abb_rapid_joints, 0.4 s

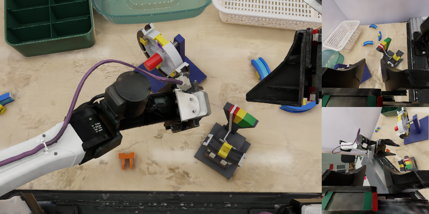R joints 2 75 99 -84 -61 1, 194 -146 378, 21 88 -42, 45 -47 -76, 60. L joints -52 83 52 15 19 21, 239 -76 204, 29 -92 -28, -94 -22 -24, 49. Camera -2 -2 848, 33 1 -94, 1 -100 -1
T_ROB_R: MoveAbsJ [2.2,74.8,99.3,-83.9,-61.1,0.8], vmax, fine, tool0;
T_ROB_R: g_MoveTo 59.6;
T_ROB_L: MoveAbsJ [-52.3,82.9,51.6,14.6,19.3,20.9], vmax, fine, tool0;
T_ROB_L: g_MoveTo 49.5;

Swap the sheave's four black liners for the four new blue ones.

T_ROB_R: MoveAbsJ [-2.6,60.1,83.9,-84.8,-58.6,-20.7], vmax, fine, tool0;
T_ROB_R: g_MoveTo 59.8;
T_ROB_L: MoveAbsJ [-52.5,81.7,50.6,18.4,17.5,19.5], vmax, fine, tool0;
T_ROB_L: g_MoveTo 50.2;
